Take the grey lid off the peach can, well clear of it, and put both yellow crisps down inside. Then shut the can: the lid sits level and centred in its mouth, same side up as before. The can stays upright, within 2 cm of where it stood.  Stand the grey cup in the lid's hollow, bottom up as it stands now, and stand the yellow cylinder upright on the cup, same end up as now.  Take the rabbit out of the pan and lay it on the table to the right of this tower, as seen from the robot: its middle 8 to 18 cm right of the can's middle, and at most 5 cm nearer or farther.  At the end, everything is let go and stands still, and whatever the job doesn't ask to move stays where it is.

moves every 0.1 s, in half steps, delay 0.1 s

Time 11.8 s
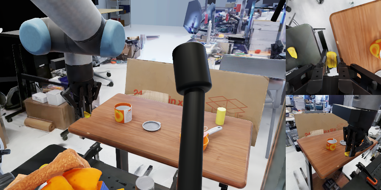C525 R460587414500600499566501575020

R615490604
R613490602
R590492581
R569492562
R536494530
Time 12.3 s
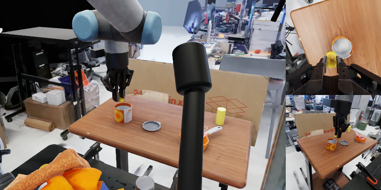C525 R483585436500600499566501575020

R519496511
R506500498
R504500498
R504498500
R504498500
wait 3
R495514514
R491528528
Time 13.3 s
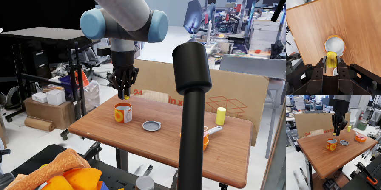C525 R486585439500600499566501575020

R486542529
R489544523
R491542512
R496540506
R496536500
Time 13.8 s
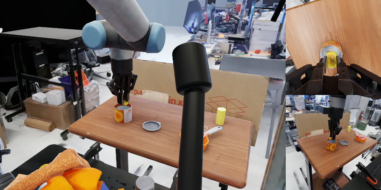C525 R485593443500600500566500575020

R496538500
R496526500
R496514500
R496504500
R496504500
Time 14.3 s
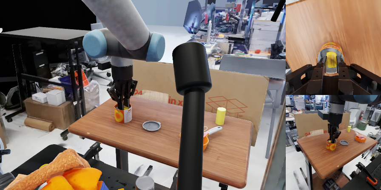C525 R485598444500600500566500575020

R496504500
hold
R498500500500500500514
R498500500500500500507
R498500500500500500507
hold
